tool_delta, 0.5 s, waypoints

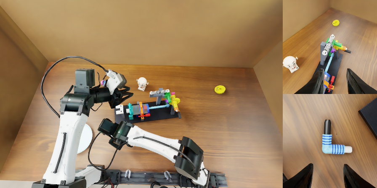R -117 785 167, -20 97 11, 52 1 85, 41. L -54 533 308, 83 42 36, 44 -11 -89, 31. Camera 895, 0 87 49, 100 0 0

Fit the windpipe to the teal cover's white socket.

R504497530500501504501 L500500500500500500499
